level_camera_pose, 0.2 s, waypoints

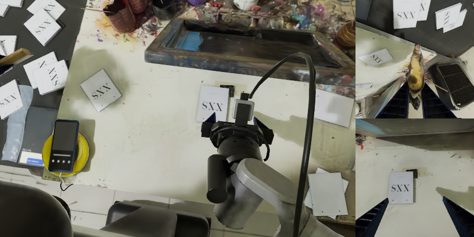R 93 753 156, 5 72 69, 99 5 -12, 103. L -499 681 296, 36 79 50, -49 -29 82, 21. Camera 875, -7 98 20, 100 7 0
R523688289505572569599505488103 L375670324536579550451471582021

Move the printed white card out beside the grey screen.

R511705301510571570599500486103 L375670324536579550451471582000
